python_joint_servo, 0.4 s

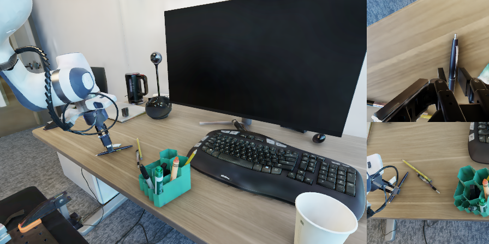R joints 30 42 -1 -108 -19 154 67, 570 308 25, 15 -7 -99, 36 93 -1, 24. Camera 258 -332 388, 70 60 -38, 64 -77 -4
arm.servo_j([0.528, 0.738, -0.022, -1.882, -0.330, 2.685, 1.170])
arm.gripper.move(0.024)

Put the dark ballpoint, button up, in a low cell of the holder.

arm.servo_j([0.533, 0.770, -0.028, -1.863, -0.336, 2.713, 1.188])
